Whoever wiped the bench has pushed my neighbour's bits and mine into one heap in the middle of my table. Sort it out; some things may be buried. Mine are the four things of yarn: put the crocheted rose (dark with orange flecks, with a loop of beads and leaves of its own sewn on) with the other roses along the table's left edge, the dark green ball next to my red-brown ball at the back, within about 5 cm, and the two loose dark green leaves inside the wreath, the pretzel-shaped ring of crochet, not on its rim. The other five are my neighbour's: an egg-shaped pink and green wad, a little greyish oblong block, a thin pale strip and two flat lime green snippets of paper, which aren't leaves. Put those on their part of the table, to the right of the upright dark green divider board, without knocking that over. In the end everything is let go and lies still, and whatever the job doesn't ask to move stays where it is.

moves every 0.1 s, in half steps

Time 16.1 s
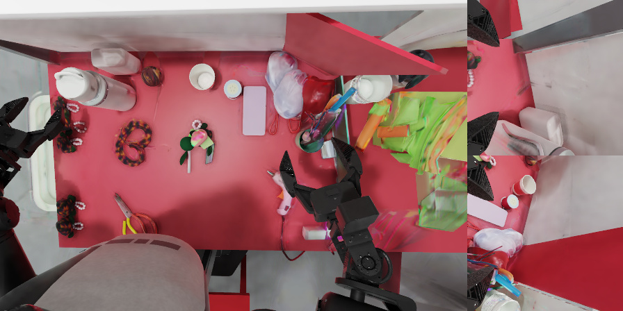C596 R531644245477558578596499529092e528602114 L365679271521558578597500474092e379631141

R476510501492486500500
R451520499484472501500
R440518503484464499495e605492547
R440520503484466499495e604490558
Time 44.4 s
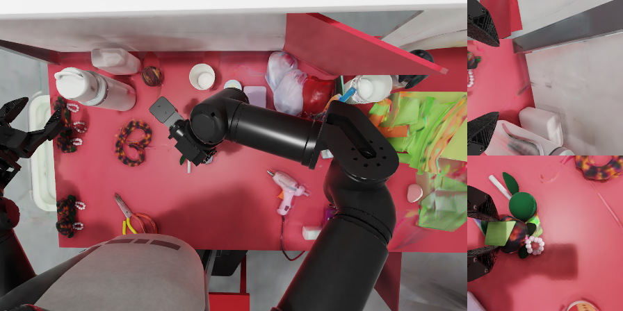C596 R468702239495600495571507570034e540603230 L365679271521558578597500474092e379631141

R502502500500500500466
R504502497500500500466
R502502498500500500466
R502482500
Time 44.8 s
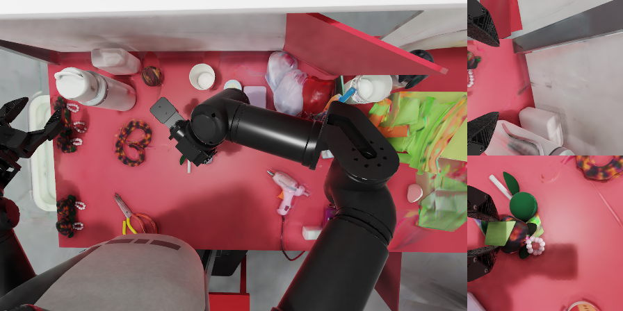C596 R468702238495600495571507570034e542602230 L365679271521558578597500474092e379631141

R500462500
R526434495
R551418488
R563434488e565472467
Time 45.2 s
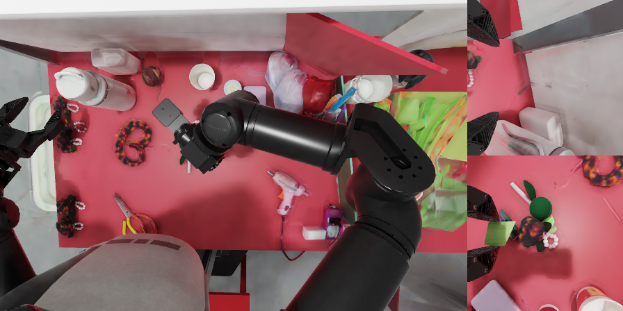C596 R475690236495600495571507570034e549597228 L365679271521558578597500474092e379631141

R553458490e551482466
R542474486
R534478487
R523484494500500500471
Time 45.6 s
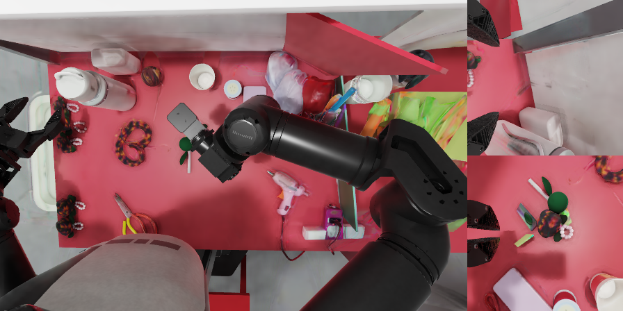C596 R484684233495600495571507570004e557594223 L365679271521558578597500474092e379631141

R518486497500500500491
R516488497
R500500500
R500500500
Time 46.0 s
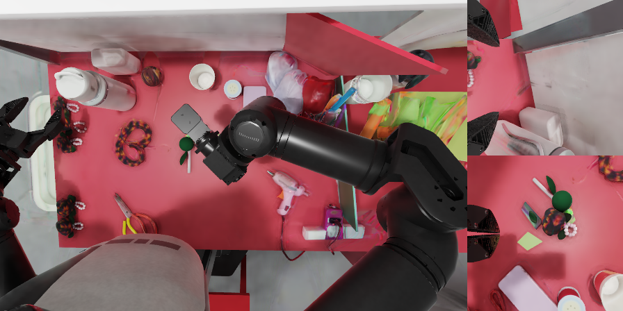C596 R485683233495600495571507570000e559593221 L365679271521558578597500474092e379631141

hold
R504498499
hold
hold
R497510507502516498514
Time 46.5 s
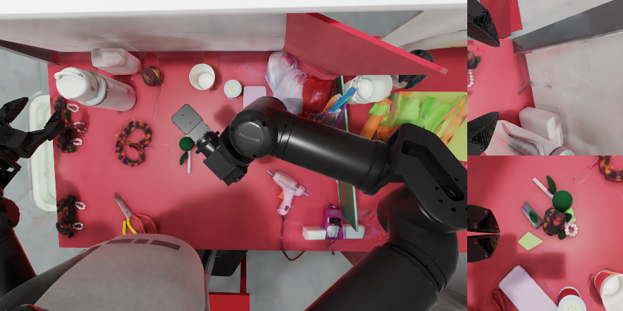C596 R485683233495600496573506568001e559593221 L365679271521558578597500474092e379631141

R496520513502530498510
R498528509499534496517
R498528511501536496511
R496528509501536496517
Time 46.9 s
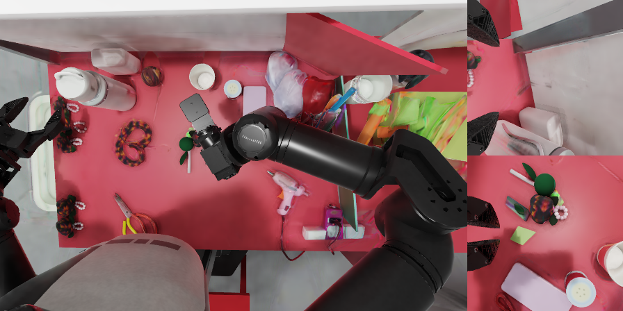C596 R484688236497600498586504551016e559595219 L365679271521558578597500474092e379631141

R497526507500534498513
R497516505500520498509
R499512506500516498513
R496514509502520498511
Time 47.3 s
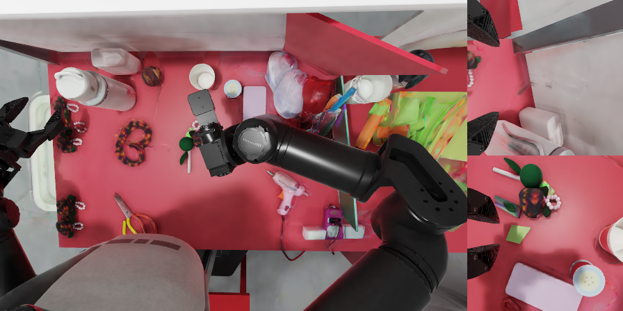C596 R484692238498600499594502533033e559598217 L365679271521558578597500474092e379631141

R497514507502520498508
R496510503500514500500
R497508505500512500508
R497510507502514498508
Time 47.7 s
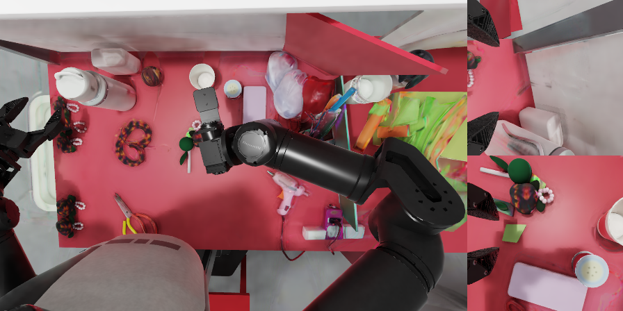C596 R483694239499600499597501524039e559600216 L365679271521558578597500474092e379631141

R497510505502514498506
R497510505500512500500
R499506504500508500500
hold
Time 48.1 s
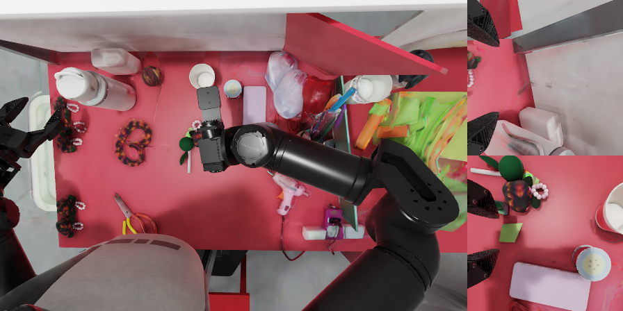C596 R483696240500600500599500516045e558601215 L365679271521558578597500474092e379631141

hold
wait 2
R498522500
R498542498
R501546494
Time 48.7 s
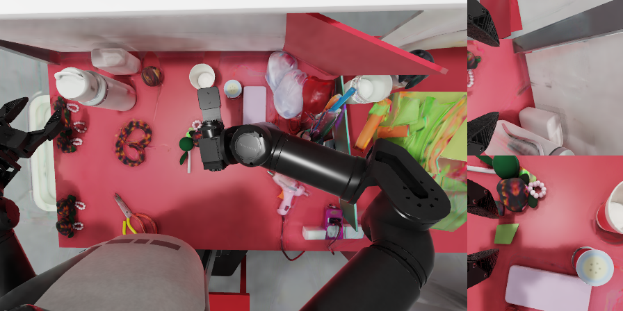C596 R483700240500600500599500515045e557603215 L365679271521558578597500474092e379631141

R501538494
R502530498
R502518498
R502516498
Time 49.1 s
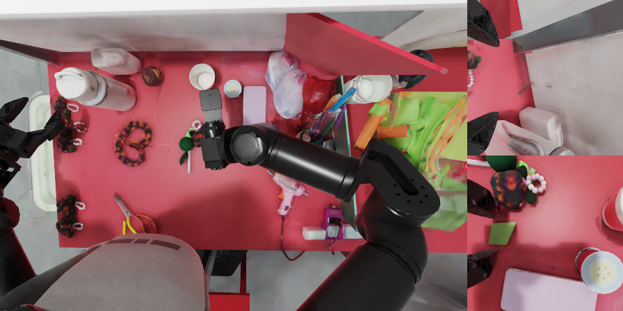C596 R483705240500600500599500515045e555605215 L365679271521558578597500474092e379631141

R500516498
R501516496
R502514498
R500512498
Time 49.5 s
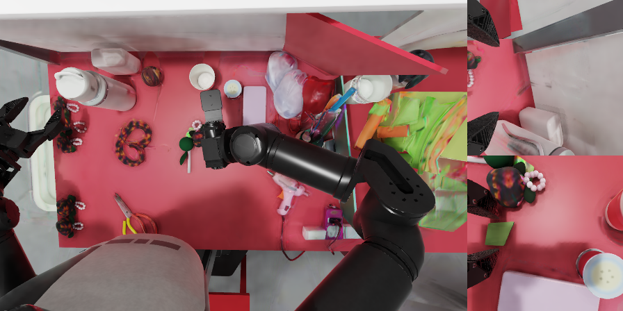C596 R483708240500600500599500515045e555606215 L365679271521558578597500474092e379631141

R500510498
R500510498
R502512498
R502508498
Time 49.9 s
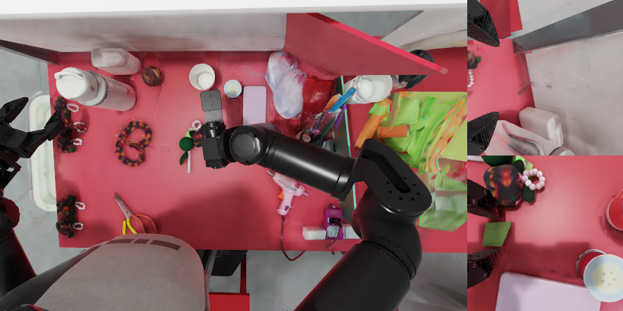C596 R482709240500600500599500515045e554607215 L365679271521558578597500474092e379631141

R502504498
R502504498
R502506498
R502506498
R502504498
R502504498
R502506498
R502506498
R502504498
R502504498
R502504498
R502504498
R502502498
R502498498
R502498498500498500460
R502500498500498500460
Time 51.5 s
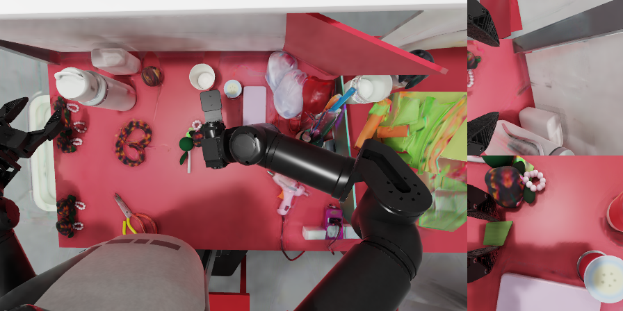C596 R482709240500600500599500515037e554606215 L365679271521558578597500474092e379631141

R504500499500500500463
R504502499500500500465
R504502499500500500466
R502502500500500500465
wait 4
R502486500
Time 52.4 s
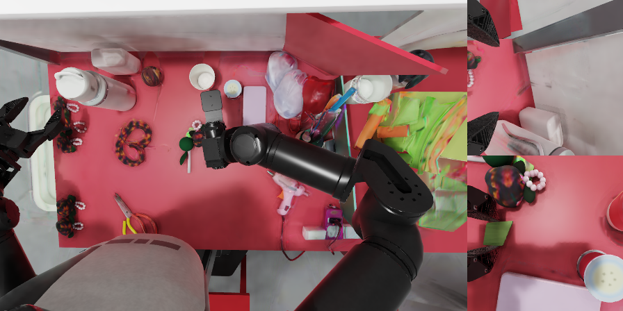C596 R483709239500600500599500515035e555606215 L365679271521558578597500474092e379631141

R502470500
R513438495
R529414494
R557414487
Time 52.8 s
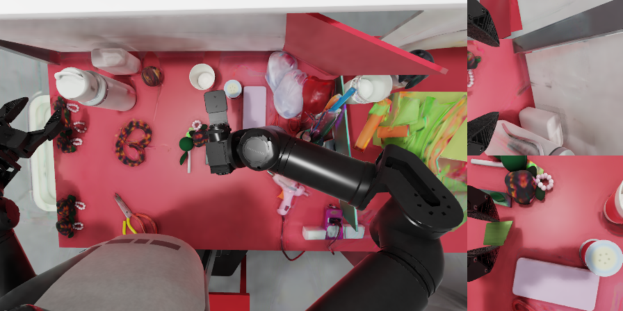C596 R486699238500600499599500515035e560601213 L365679271521558578597500474092e379631141

R572424482
R583430476
R581430477
R547458489
